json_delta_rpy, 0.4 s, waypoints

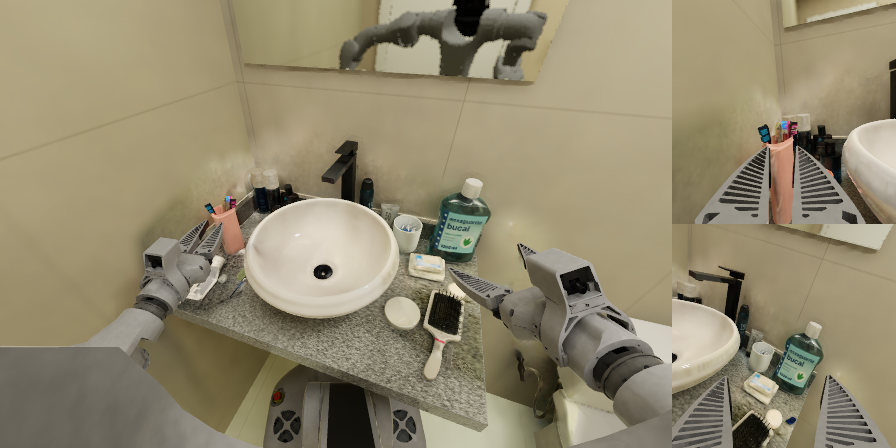R 117 -249 228, 93 3 -36, 15 -94 32, 118. L 312 344 151, 99 -11 -1, -11 -99 -9, 31. Base. Camera -226 26 594, 78 0 -63, 0 -100 0

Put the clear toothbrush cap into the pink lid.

{"right": {"position": {"x": -0.1, "y": 0.2, "z": 0.0}}, "left": {"position": {"x": 6.4, "y": -30.6, "z": -54.9}, "rotation": {"roll": 17.6, "pitch": 10.6, "yaw": -10.5}}}
